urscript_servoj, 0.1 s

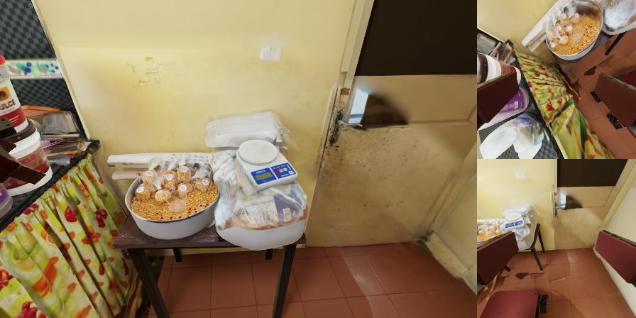R joints 143 19 -38 -134 128 100 59, 212 -492 519, 93 0 -37, 0 -100 -1, 92. L joints -30 43 -23 -122 -98 108 -38, 447 415 459, 56 0 -83, -51 -79 -35, 92. Torso joints 541. Base. Camera 88 -1 697, 84 0 -55, 0 -100 -1
servoj([2.4910, 0.3366, -0.6718, -2.3302, 2.2293, 1.7461, 1.0244]) # right
rq_move(1) # right
servoj([-0.5225, 0.7526, -0.3969, -2.1327, -1.7163, 1.8874, -0.6603]) # left
rq_move(1) # left
set_torso([0.541])
set_base([0.000, 0.000, 0.0000])

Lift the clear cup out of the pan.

set_base([0.009, -0.003, 0.0000])
